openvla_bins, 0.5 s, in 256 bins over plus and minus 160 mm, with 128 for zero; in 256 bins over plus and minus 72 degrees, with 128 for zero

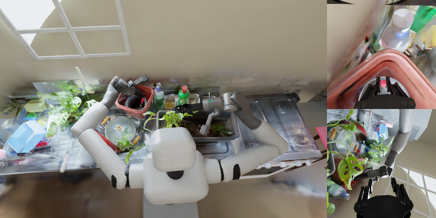R 61 6 924, -93 14 35, -37 -24 -90, 46. L -134 -101 1296, 46 10 88, 57 72 -39, 14. Camera 1242, -1 -50 -87

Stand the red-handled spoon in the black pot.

128 128 128 128 128 128 164 128 128 128 128 128 128 101
